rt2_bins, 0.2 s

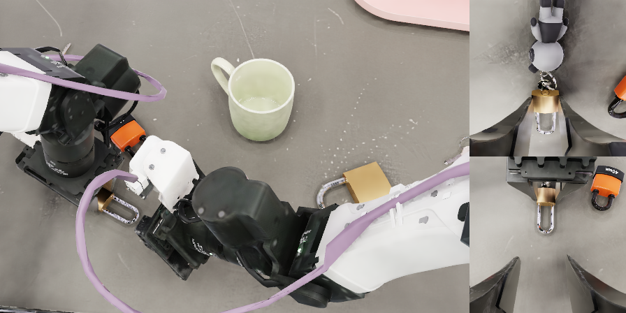R 150 109 60, 38 81 -44, 91 -42 0, 52. L 201 210 18, 11 24 -97, 90 -43 0, 29. Camera -114 -10 728, 48 5 -88, 8 -100 -1

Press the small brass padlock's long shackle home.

0 129 129 127 128 128 128 107 127 129 127 127 130 128 135
